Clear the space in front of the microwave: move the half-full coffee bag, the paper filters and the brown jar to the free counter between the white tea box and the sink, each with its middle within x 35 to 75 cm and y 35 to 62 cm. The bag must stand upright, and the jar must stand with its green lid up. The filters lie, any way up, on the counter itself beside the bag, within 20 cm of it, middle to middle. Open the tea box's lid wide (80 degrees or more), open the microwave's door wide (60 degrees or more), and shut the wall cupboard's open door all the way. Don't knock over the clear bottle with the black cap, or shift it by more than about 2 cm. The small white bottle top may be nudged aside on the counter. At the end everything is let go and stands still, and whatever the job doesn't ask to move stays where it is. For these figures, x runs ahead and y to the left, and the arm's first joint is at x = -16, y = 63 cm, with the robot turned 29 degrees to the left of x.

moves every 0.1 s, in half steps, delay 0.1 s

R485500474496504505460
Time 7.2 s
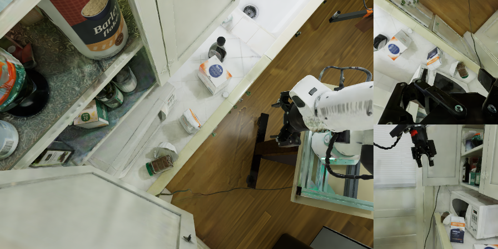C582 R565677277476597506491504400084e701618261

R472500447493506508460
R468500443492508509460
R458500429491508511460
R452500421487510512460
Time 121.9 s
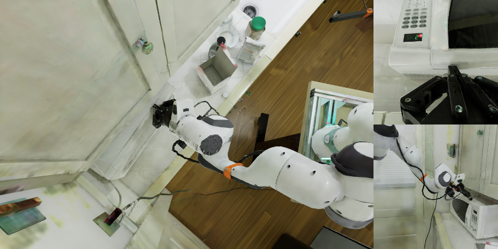C582 R471731302445568548436501423000e602644234

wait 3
R500512503500502503500
R499524504502504504500
R508526497
R516528490500504503500
R532528475499502502500
R551528460
R570528439497498497500
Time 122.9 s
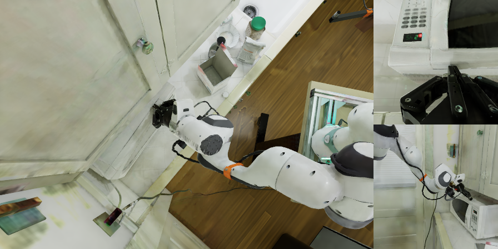C582 R471731302445568548436501423000e602643233

R585528420495498496500
R576528428493498496500
R580528424491498495500
R582528421491498495500
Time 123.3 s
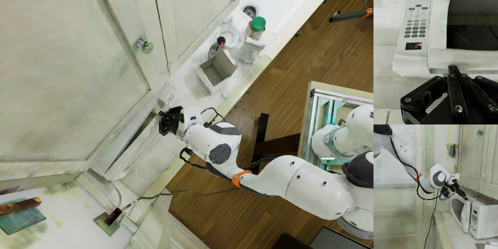C582 R477731294444569547437502422000e608641228

R580528427491498495500
R581528417490498494500
R582530409490498494500
R575530417490500494500
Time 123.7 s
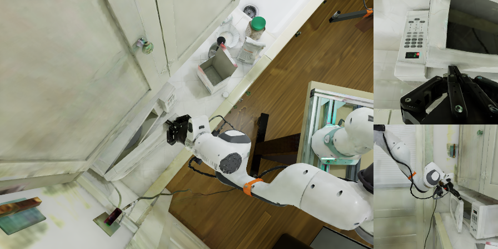C582 R484731285445571544440502420000e614637224

R575530411491500492500
R575530408491500492500
R568530416491500492500
R566530412489500491500
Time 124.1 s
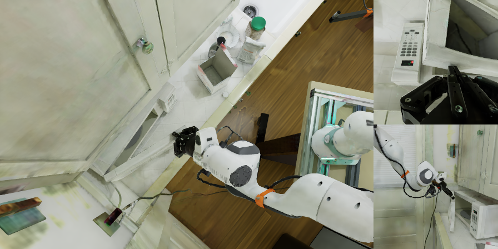C582 R491731273444573541442502418000e622634221

R563530409491500489500
R558530418491502489500
R556530411491502489500
R553530408491502489500
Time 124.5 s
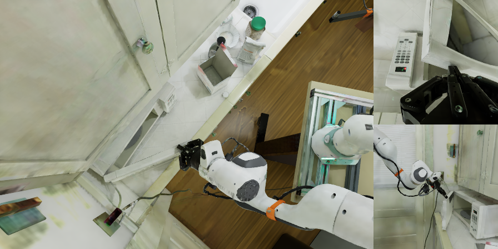C582 R495731260446575537445502417000e629632217

R548530417492502491500
R544530413492502491500
R541530414492502491500
R537530424494504489500
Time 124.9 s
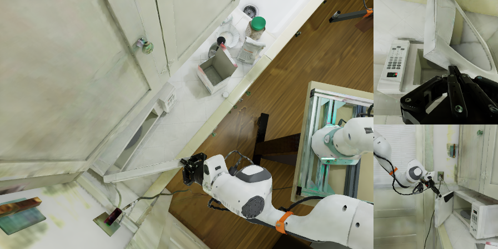C582 R498731249446577534447501415000e634632215

R533530420494504489500
R530532417494504489500
R526532427494504489500
R522532423494504489500
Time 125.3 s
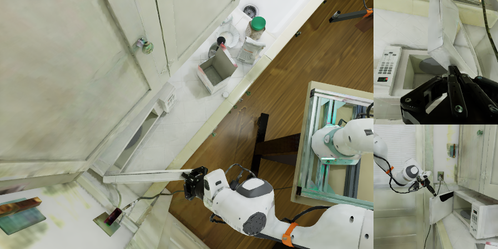C582 R499731234448580531450500414000e637632214

R517532419494504489500
R519532439495504490500
R514532441497504492500
R509532441497504492500
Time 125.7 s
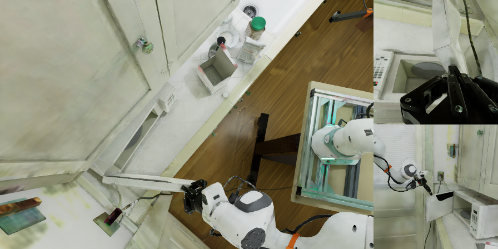C582 R499731224450582528452500412000e637632213

R505532443497506492500
R499532443498506493500
R497532452498506496500
R494530458498506496500
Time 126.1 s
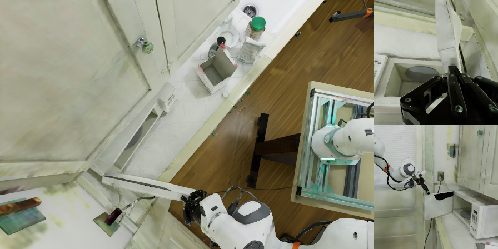C582 R498731214452584525453500411000e637633212

R497516473500506497500
R500500484500508497500
R503468497500508497540
R502438504500508500540
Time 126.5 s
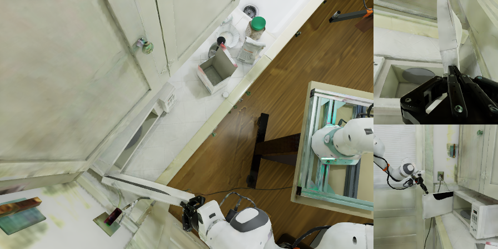C582 R498731209453585525454500411000e636634212

R502400513500506503540
R508374518500506503540
R512402513499504502540
R512440508499504502540
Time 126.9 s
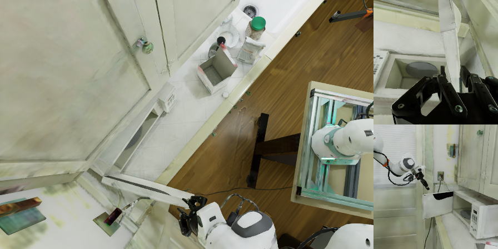C582 R497719211454585526452501412033e638631214

R512474505499502502540
R507492504502502501539
R507496504503502503531
R507496504503502503522
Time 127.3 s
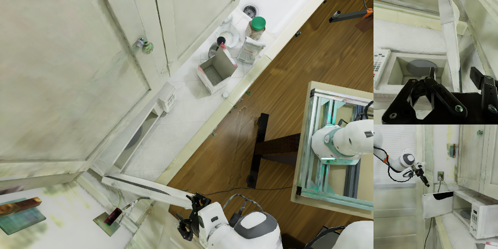C582 R498714211454585525452500412066e640628216

R507496504500502503514
R505496504500502503505
R503498503
hold
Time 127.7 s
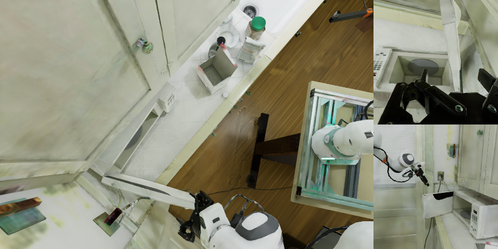C582 R499714211454585527451501413084e641628216

hold
hold
hold
hold
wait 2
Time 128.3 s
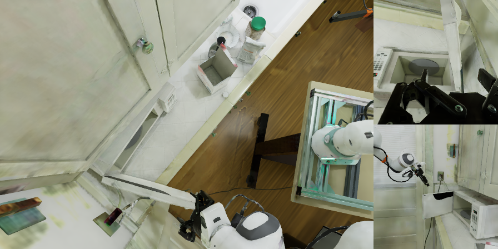C582 R499713212454585527451501413084e641628216

hold
hold
hold
hold
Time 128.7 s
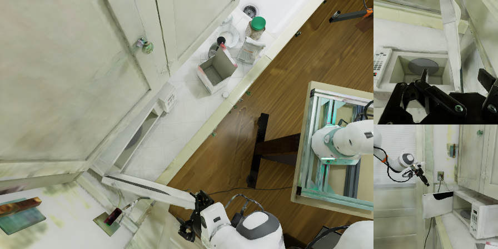C582 R499713212453584526451500413084e641628216

hold
hold
hold
hold
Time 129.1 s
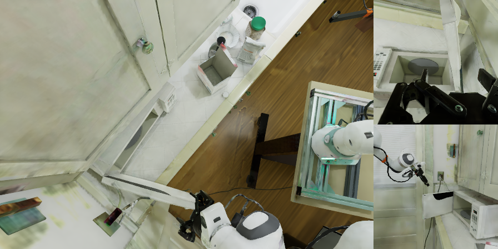C582 R499713212453584526451500413084e641628216

hold
hold
hold
hold
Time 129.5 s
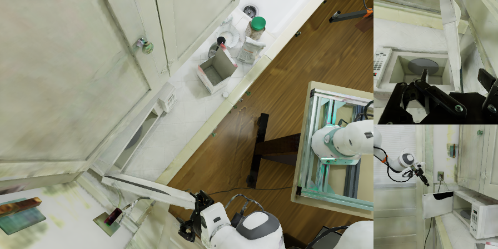C582 R499713212453584526451500413084e641628216

hold
hold
hold
hold
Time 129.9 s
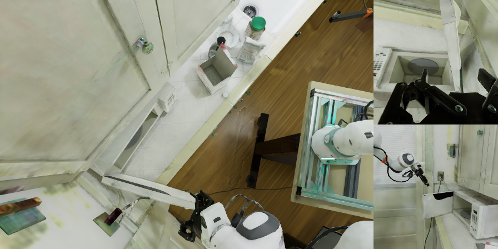C582 R499713212453584526451500413084e641628216

done
